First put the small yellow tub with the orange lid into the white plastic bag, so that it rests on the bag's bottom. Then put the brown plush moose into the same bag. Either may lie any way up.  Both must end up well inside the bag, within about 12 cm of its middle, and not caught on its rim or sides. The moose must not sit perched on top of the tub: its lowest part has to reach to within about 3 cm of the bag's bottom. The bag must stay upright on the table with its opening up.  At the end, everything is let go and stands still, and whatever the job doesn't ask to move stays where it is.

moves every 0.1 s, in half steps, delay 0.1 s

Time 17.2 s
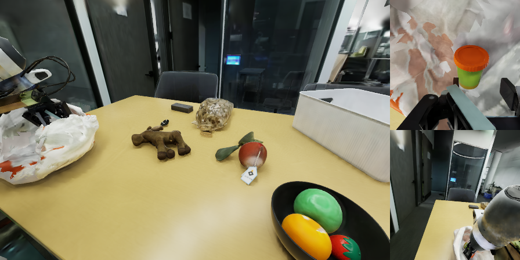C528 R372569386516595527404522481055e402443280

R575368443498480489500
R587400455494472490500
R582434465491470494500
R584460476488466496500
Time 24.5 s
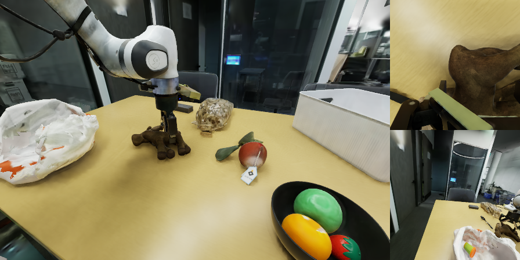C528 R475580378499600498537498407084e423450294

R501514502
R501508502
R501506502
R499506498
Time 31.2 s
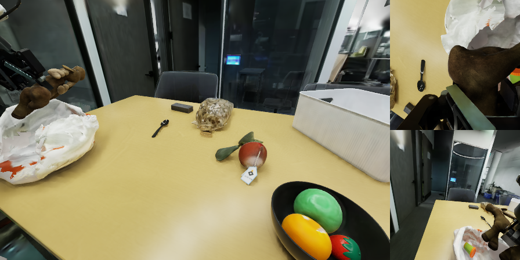C528 R389532364540590518409540505056e386444238

R456476502527536497490
R462480503524534497490
R462484503524532497490
R467484504519526497490
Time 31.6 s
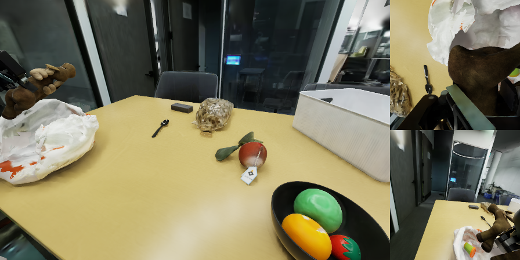C528 R379532362545587521412539527056e382445237

R474486504518524498490
R481486507518520498490
R484486508517518497490
R484488508515518498490
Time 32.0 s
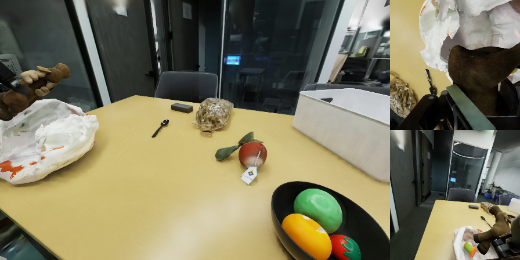C528 R375533361547586521415537537056e379446237

R484488508515516498490
R484486508515516498490
R484486508515514498490
R489482509512512497490
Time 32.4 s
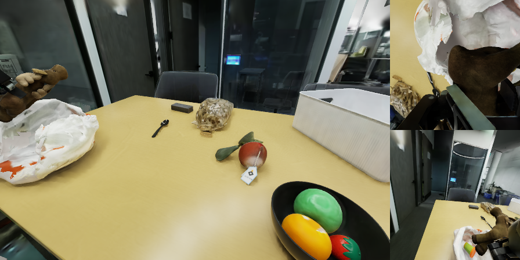C528 R373535361548585522417536543056e378446237

R492480510511508498490
R497478511508506497490
R497478511508506497490
R497478511508506497490
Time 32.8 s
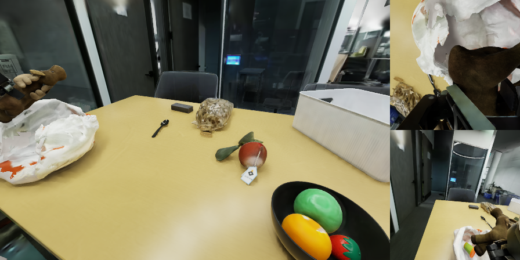C528 R372535361549584522418535546056e377447237

R496478509508506497490
R498480508508504497490
R500486504505502497490
R504492502
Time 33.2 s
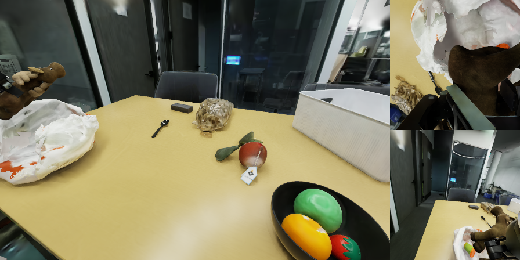C528 R371534362549584523419534548056e377447237

R503496501
hold
hold
hold
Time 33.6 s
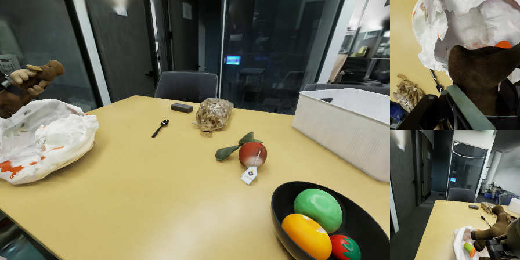C528 R371532362550583524420534549056e376447237

hold
R498526504501506509490
R493550507502514518490
R486580511501522528490
R476602515499524536490
R475594513498520534490
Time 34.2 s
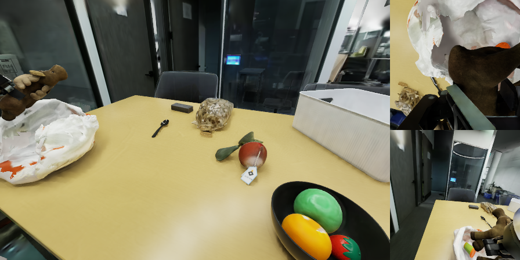C528 R371537362548585521422530555056e376447239

R472596513496520535490
R467600511496522538490
R469584507496516531490
R469590507495518534490
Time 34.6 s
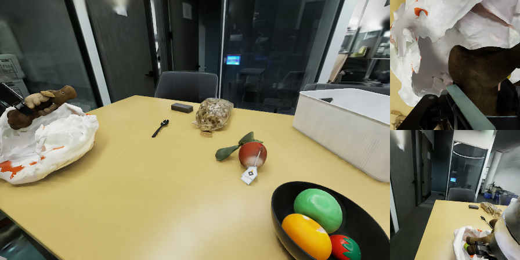C528 R370549364538591516425520563056e379444248

R467594507494518535490
R467600507493522538490
R468600506493522538490
R472578504493516530490
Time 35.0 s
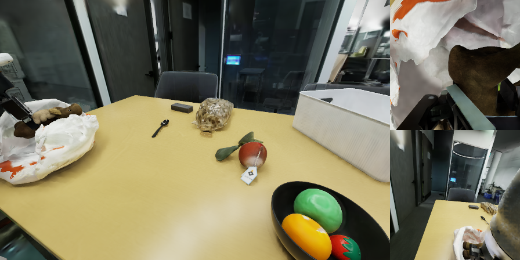C528 R368560365527596511429512570056e383442258

R473568503494514528490
R475560502493512523490
R478556502497512521490
R479548501497508518490
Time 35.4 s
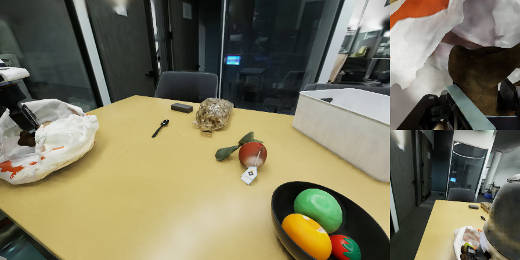C528 R366568366518598506434508574056e389441268

R479542501496508517490
R481538500497506514490
R481536500499506513490
R479534501499506513490
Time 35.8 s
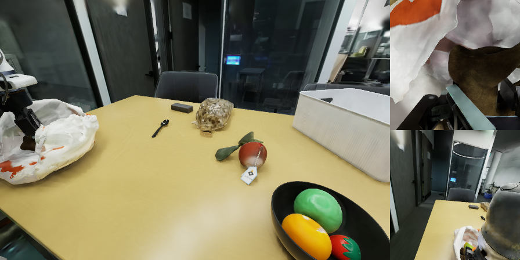C528 R366573366513599503437506577056e396441274

R479532501499506513490
R482532502499506513490
R482526502499504513490
R485520502499502510490
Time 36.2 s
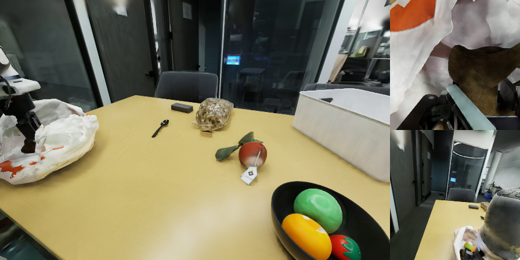C528 R365576366510600502439505579056e401442279

R487514501500500507490
R488512500501500506490
R488510500
R490510499
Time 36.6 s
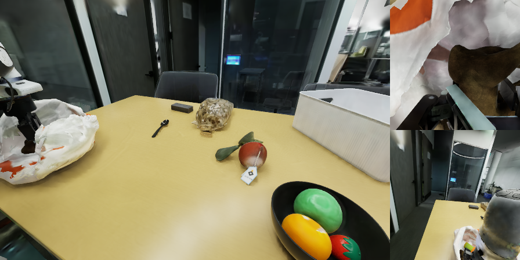C528 R364577367508600501440504580056e403442281

R492510498
R495510496
R497508495
R497506495
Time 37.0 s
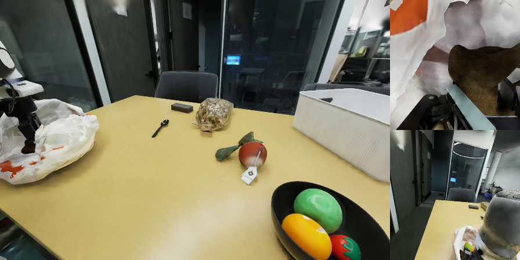C528 R363578367506600502440502580055e404443282

R498502497
hold
hold
hold
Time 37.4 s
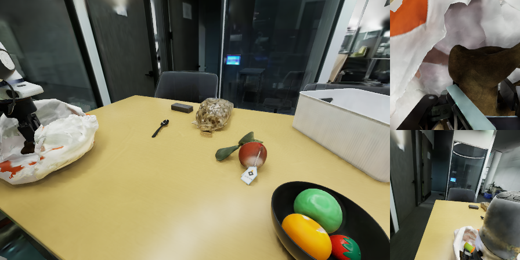C528 R363579367505600502440502580055e404443282

hold
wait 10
R503500498499500498523
R502500499499500498523
R502500499499500498523
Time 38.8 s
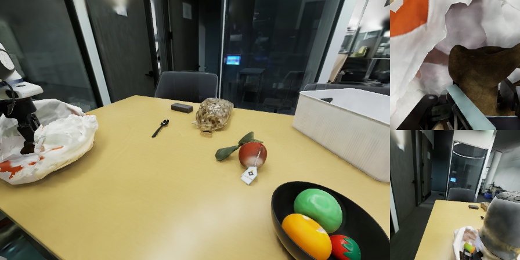C528 R363579367505600502439502580059e404443282

R501498502500500500516
R499496503500500500507
R500496504
R499496503
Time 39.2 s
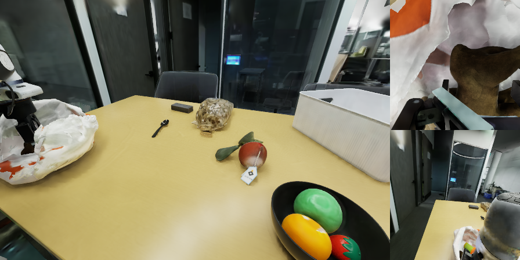C528 R363579366506600501439502579078e404443282

R499496503
R499496503
R499496503
R499498503
R498498501
R497470499
R494442499
R496404498
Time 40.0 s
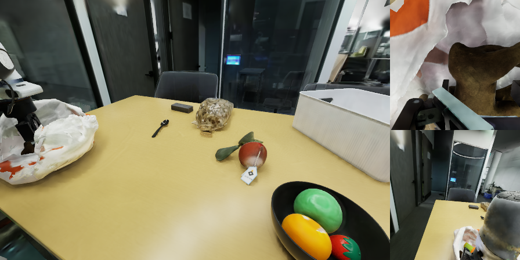C528 R363578367505600502440502580078e403443282

R502376499
R506360499505496492505
R510356496505496492505
R511356495504496495508
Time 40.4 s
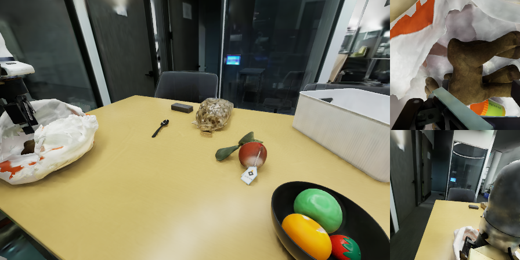C528 R361561367504600500440503580081e389441266

R513362494
R511374495500498500505
R510386496
R507430496
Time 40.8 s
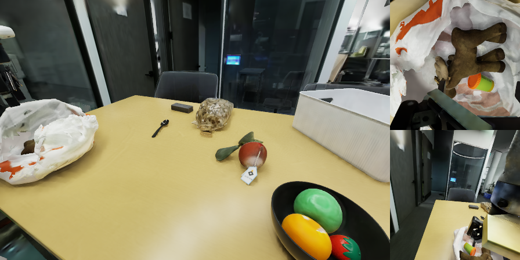C528 R362539367508600503440502580087e382443252

R505468497496498505500
R504498495496498505500
R503510498494498506500
R503512498496498505500
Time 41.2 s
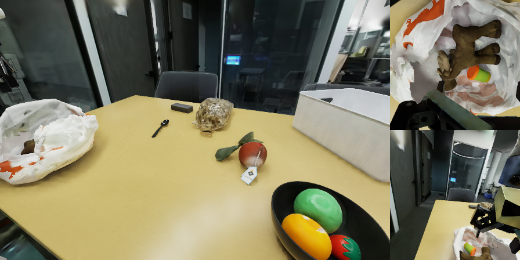C528 R363531367508600503440502580088e381443249

R503512498496498505500
R503512498
R504510500
R503508501
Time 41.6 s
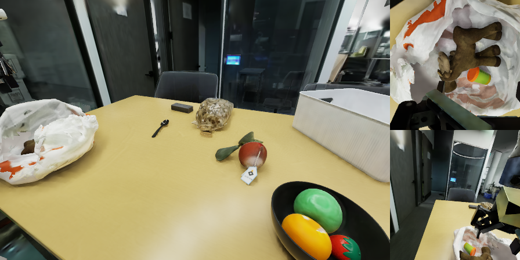C528 R363532366506600502439502579088e381443249

R502506503
R502502503
hold
hold
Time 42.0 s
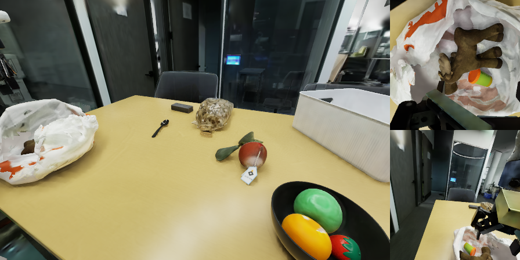C528 R363533366505600501439502579088e381443250

hold
hold
hold
hold
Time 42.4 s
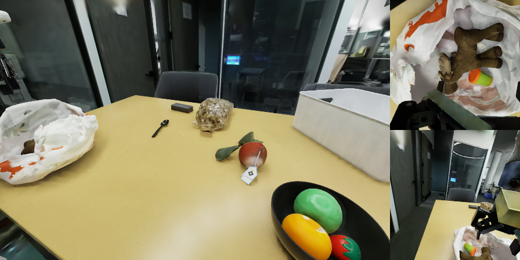C528 R363533366505600501439502579088e381443250

hold
hold
hold
hold
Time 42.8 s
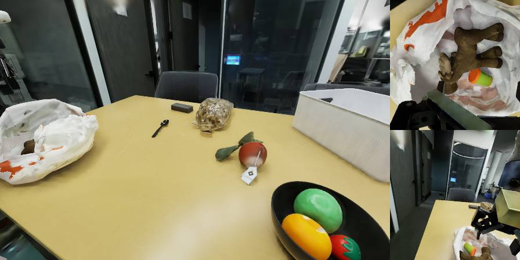C528 R363533366505600501439502579088e381443250

hold
hold
hold
hold
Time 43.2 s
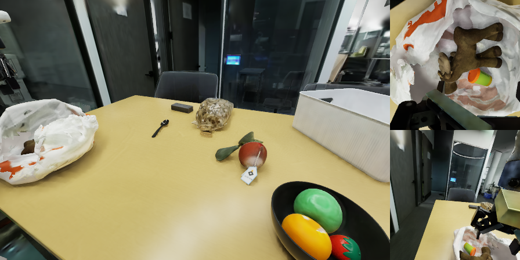C528 R363533366505600501439502579088e381443250

done
